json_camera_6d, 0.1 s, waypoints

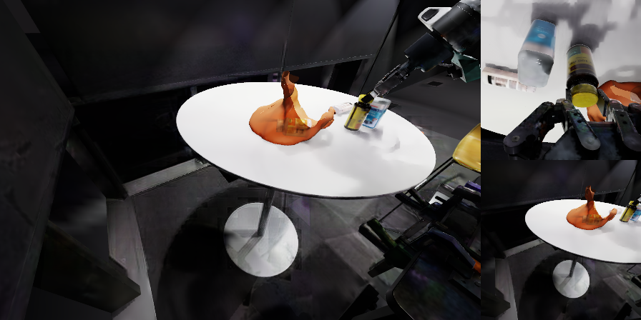R 388 -191 503, -42 47 78, -63 47 -62, 40. Camera 259, 4 -78 -62
{"arm": {"position": [0.388, -0.191, 0.503], "rotation": [0.656, 0.748, -0.102, -0.628, 0.466, -0.623], "gripper": 0.040}}

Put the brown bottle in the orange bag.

{"arm": {"position": [0.389, -0.215, 0.484], "rotation": [0.655, 0.749, -0.102, -0.628, 0.464, -0.625], "gripper": 0.000}}
